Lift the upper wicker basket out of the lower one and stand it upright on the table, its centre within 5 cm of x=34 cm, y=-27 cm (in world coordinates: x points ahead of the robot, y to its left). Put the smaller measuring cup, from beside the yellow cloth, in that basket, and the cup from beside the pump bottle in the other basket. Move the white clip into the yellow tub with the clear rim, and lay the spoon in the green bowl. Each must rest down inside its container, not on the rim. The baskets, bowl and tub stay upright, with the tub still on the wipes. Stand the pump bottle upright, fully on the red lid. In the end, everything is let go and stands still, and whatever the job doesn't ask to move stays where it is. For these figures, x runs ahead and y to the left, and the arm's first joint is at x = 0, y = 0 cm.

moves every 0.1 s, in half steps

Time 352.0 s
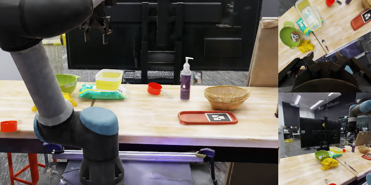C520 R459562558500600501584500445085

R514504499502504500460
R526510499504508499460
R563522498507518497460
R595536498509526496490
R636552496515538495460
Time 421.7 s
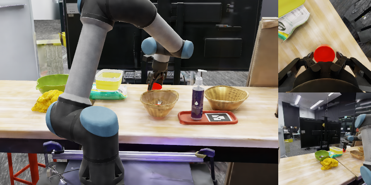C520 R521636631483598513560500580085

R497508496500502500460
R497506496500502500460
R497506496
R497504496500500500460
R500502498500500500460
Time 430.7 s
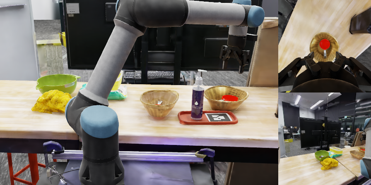C520 R605600589496600497556500417081

hold
hold
hold
hold
hold
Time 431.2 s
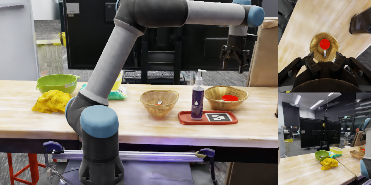C520 R605600589496600497556500417081

hold
hold
hold
hold
hold
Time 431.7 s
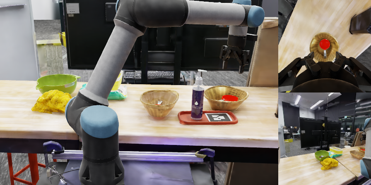C520 R605600589496600497556500417081

done
